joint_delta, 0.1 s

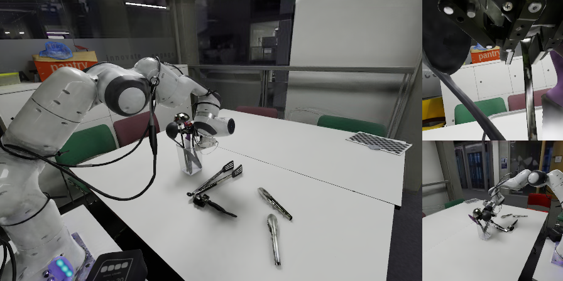R joints -19 46 19 -88 63 102 -120, 672 183 227, -4 96 -26, 99 0 -15, 26. Camera 28 -649 635, 66 63 -42, 67 -74 -6

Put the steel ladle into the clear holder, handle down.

R500499500497500501499501
